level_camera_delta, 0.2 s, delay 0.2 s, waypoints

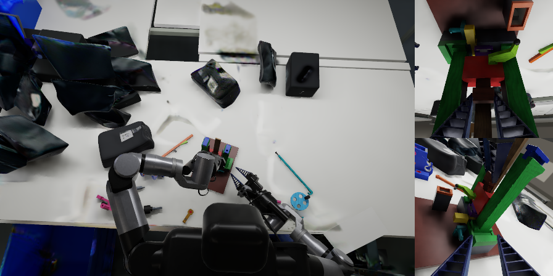R 150 1192 312, -67 15 73, 58 -50 64, 38. L 52 1133 376, 18 86 47, -94 0 35, 32. Camera 1298, 2 93 38, 100 -2 0

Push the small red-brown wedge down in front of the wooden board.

R500499501500500499501 L499504501500500500468
